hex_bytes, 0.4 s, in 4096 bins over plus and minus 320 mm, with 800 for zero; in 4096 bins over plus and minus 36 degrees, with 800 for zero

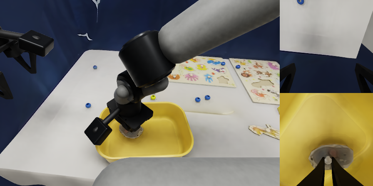R -26 352 205, 0 100 -1, -71 1 70, 10. L -279 210 243, 0 100 -4, 0 -4 -100, 90. Base. Camera 390, 0 72 70, 100 0 0

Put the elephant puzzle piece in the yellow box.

81780984780D803805ABC800800800800800800014800800800
